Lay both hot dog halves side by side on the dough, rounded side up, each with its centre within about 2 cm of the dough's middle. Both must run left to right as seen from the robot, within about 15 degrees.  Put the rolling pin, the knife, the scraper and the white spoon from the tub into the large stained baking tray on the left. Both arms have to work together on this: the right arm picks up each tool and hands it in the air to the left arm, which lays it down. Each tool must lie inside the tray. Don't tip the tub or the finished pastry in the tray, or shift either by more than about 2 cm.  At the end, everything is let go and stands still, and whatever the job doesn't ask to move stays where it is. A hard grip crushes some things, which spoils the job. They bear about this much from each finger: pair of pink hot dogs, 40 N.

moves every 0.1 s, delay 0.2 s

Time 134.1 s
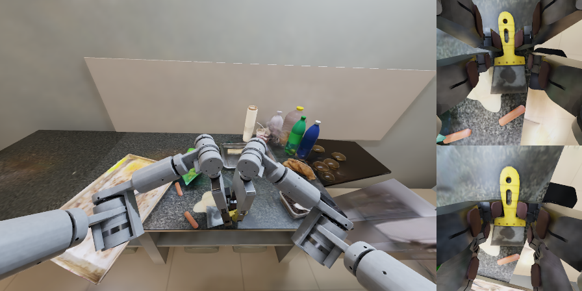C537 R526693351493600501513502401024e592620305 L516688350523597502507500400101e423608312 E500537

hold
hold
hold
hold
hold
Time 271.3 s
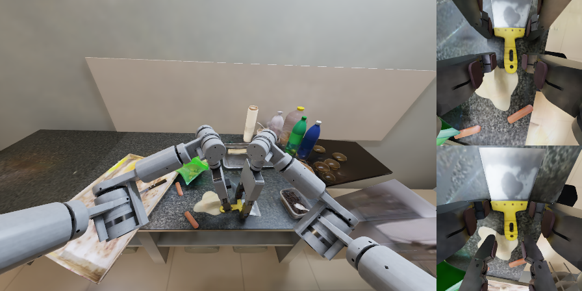C537 R536692361490599498507499400101e596617308 L517684359524597503510500401068e425601315 E500537

L500500500500500500506
hold
hold
hold
hold
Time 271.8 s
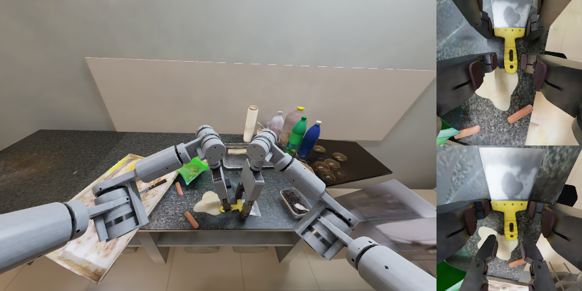C537 R536692361490599498507499400101e596617308 L517684359524597503510500401071e425601315 E500537

hold
hold
hold
L500500500500500500505
hold
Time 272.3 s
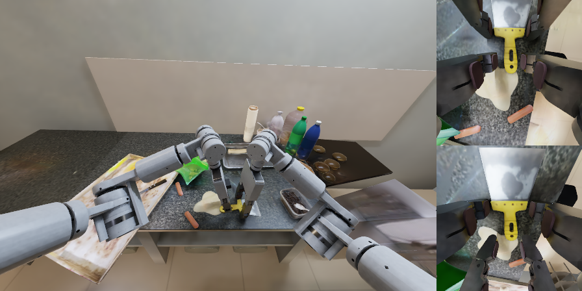C537 R536692361490599498507499400101e596617308 L517684359524597503510500401071e425601315 E500537

hold
L500501500500500500506
hold
hold
L500500500500500500505
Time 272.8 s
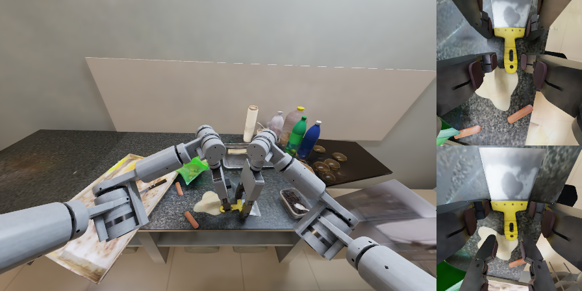C537 R536692361490599498507499400101e596617308 L517684359524597503510500401067e425601315 E500537

hold
hold
hold
hold
hold
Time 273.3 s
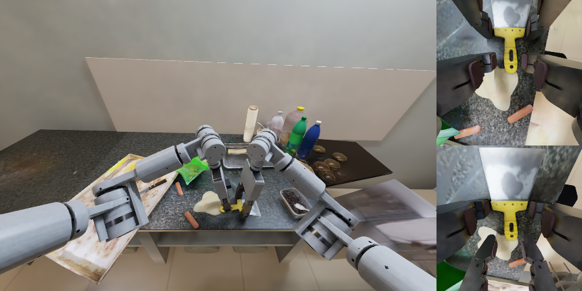C537 R536692361490599498507499400101e596617308 L517684359524597503510500401066e425601315 E500537

hold
hold
L500501500500500500505
hold
hold
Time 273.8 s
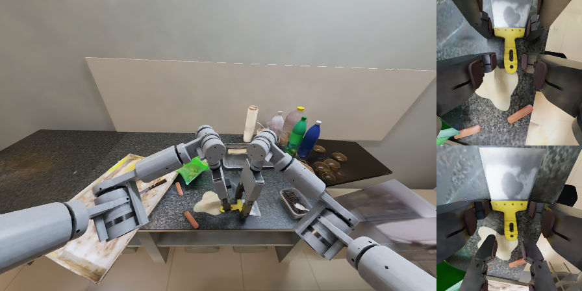C537 R536692361490599498507499400101e596617308 L517684359524597503510500401070e425601315 E500537

L499500500500500500505
hold
hold
hold
hold
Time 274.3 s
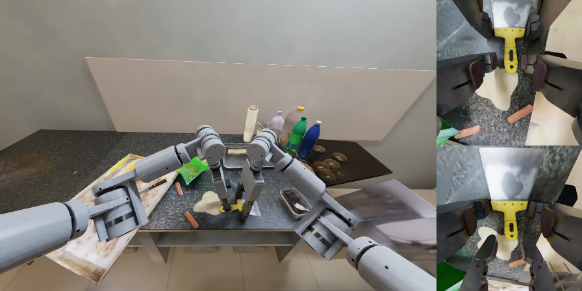C537 R536692361490599498507499400101e596617308 L517684360524597503510500401071e425601315 E500537

L500501500500500500505
hold
hold
L500500500500500500506
hold
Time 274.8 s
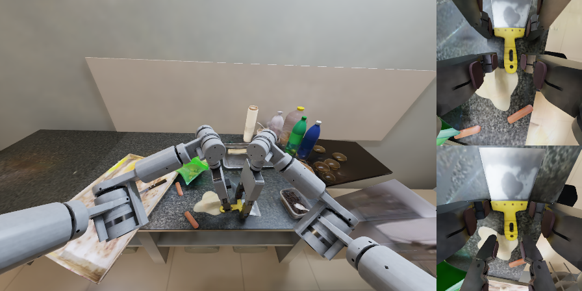C537 R536692361490599498507499400101e596617308 L517684359524597503510500401072e425601315 E500537

hold
hold
hold
hold
hold
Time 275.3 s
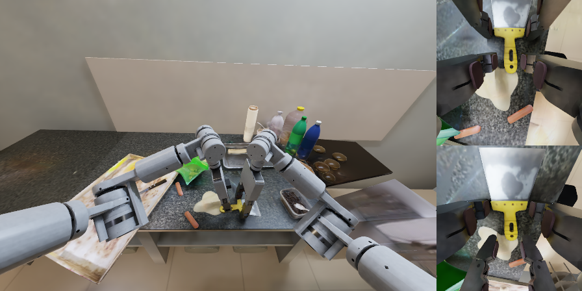C537 R536692361490599498507499400101e596617308 L517684359524597503510500401071e425601315 E500537

hold
L500500500500500500506
hold
hold
hold
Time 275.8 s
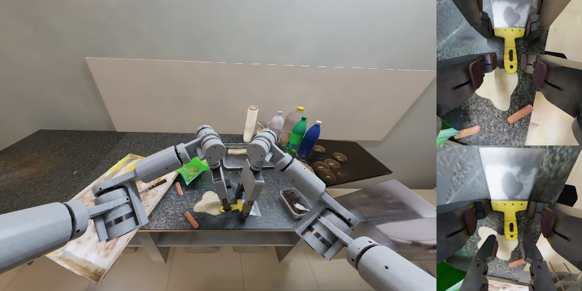C537 R536692361490599498507499400101e596617308 L517684359524597503510500401068e425601315 E500537

hold
hold
hold
R500501500500500500476
R500502500500500500476
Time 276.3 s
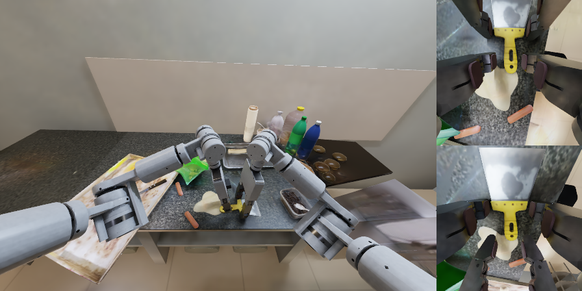C537 R536692361490599498507499400101e596617308 L517684359524597503510500401066e425601315 E500537

hold
R500500500500500500510
L500501500500500500506
hold
hold
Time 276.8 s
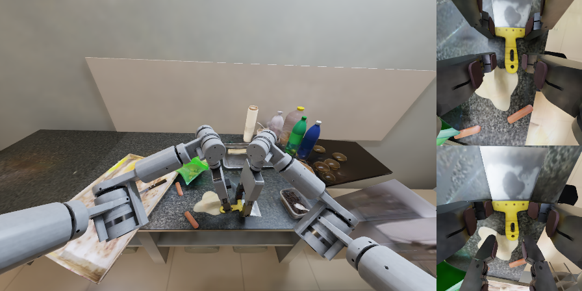C537 R536692362490599498507499400077e596617308 L517684359524597503510500401068e425601315 E500537

hold
hold
hold
hold
hold
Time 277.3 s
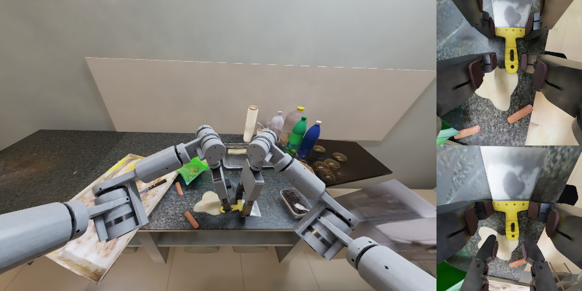C537 R536692362490599498507499400077e596617308 L517684359524597503510500401071e425601315 E500537

hold
hold
hold
L500500500500500501505
hold
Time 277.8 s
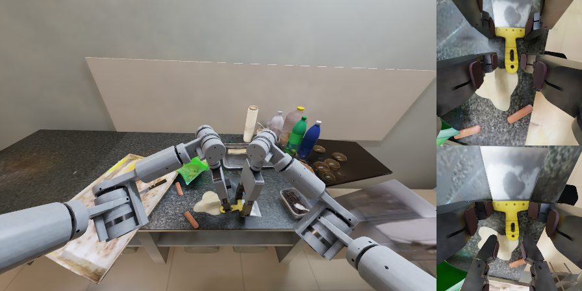C537 R536692362490599498507499400077e596617308 L517684359524597503510500401072e425601315 E500537

hold
L500500501500500500505
hold
hold
hold
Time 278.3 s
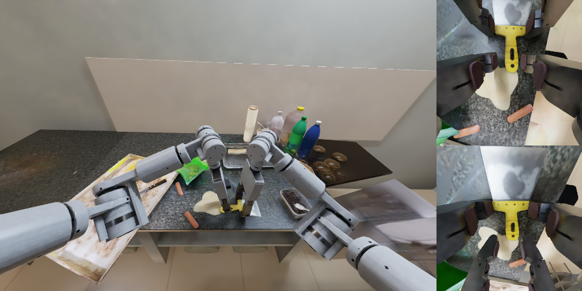C537 R536692362490599498507499400077e596617308 L516684360524597502511500401071e425601315 E500537

hold
L500500500500500500505
hold
hold
L500501500500500500506
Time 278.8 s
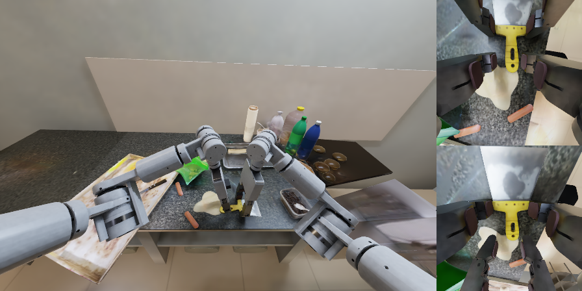C537 R536692362490599498507499400077e596617308 L516684360523597502511500401066e425601315 E500537

hold
hold
hold
hold
hold
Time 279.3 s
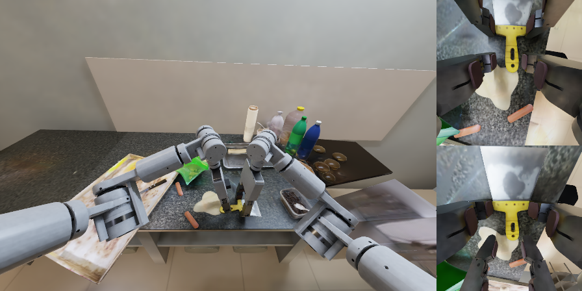C537 R536692362490599498507499400077e596617308 L516684360523597502511500401066e425601315 E500537

hold
hold
L500500500500500500506
hold
hold
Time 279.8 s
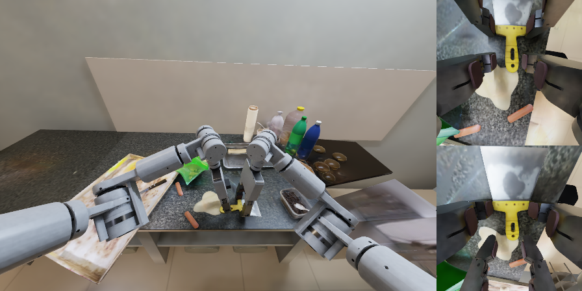C537 R536692362490599498507499400077e596617308 L516684360523597502511500401068e425601315 E500537

L500500500500500500505
hold
hold
hold
hold
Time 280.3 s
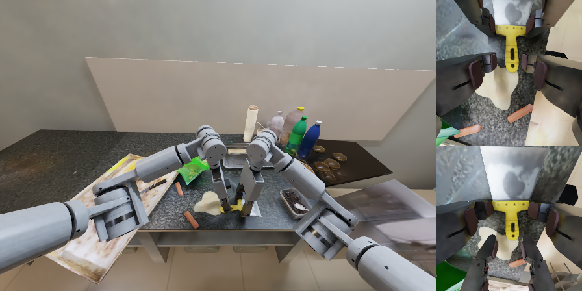C537 R536692362490599498507499400077e596617308 L516684360523597502511500401071e425601315 E500537

hold
hold
hold
L500501500500500500505
hold
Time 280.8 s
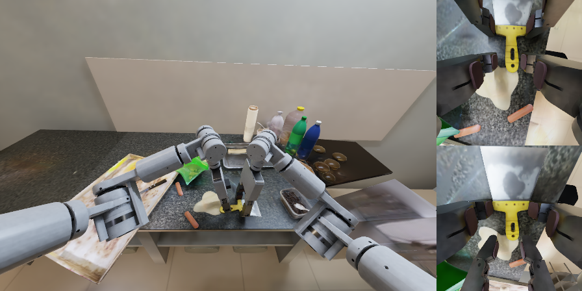C537 R536692362490599498507499400077e596617308 L516684360523597502511500401072e425601315 E500537

hold
hold
hold
hold
hold
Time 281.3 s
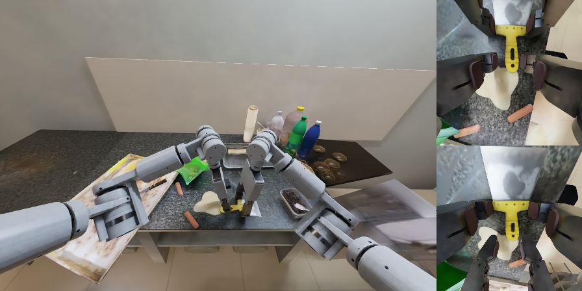C537 R536692362490599498507499400077e596617308 L516684360523597502511500401070e425601315 E500537

hold
L500500500500500500506
hold
hold
L500500500500500500505
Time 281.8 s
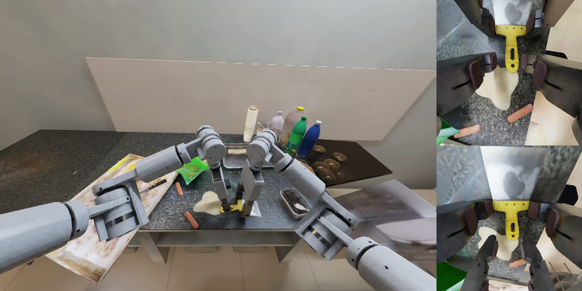C537 R536692362490599498507499400077e596617308 L516684360523597502511500401067e425601315 E500537

hold
R500499500
R500498500
R500496500
R500495500
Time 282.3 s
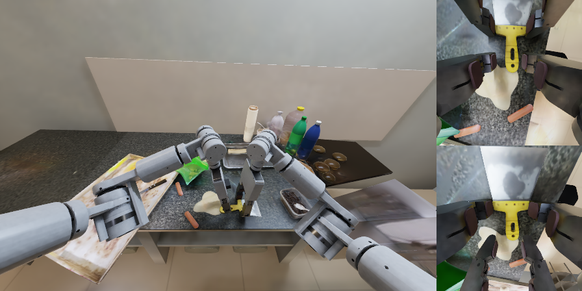C537 R536692362490599498507499400078e596617308 L516684360523597502511500401066e425601315 E500537

R500497500
hold
L500501500500500500506
hold
hold
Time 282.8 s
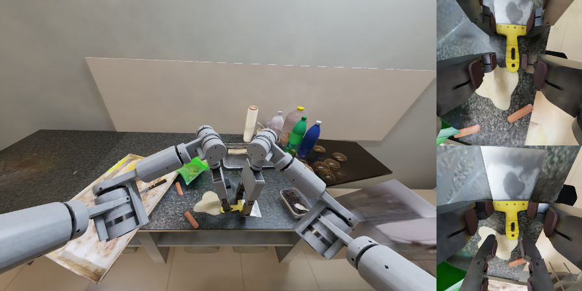C537 R536692361490599498507499400078e596617308 L516684360523597502511500401068e425601315 E500537

L500500500500500500505
hold
hold
hold
hold
